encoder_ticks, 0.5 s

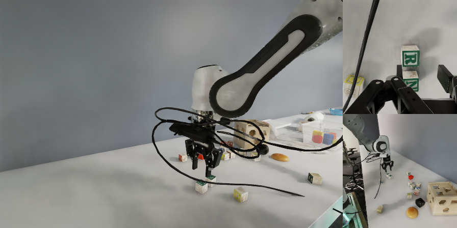R joints 3 -2 16 -139 -2 138 112, 462 155 72, 2 -2 -100, 100 -1 2, 54. Camera 142 590 372, 73 -66 -19, -67 -74 1
2086,2027,2225,471,2022,3622,3324,54

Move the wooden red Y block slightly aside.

1995,2028,2124,545,2046,3545,3279,54
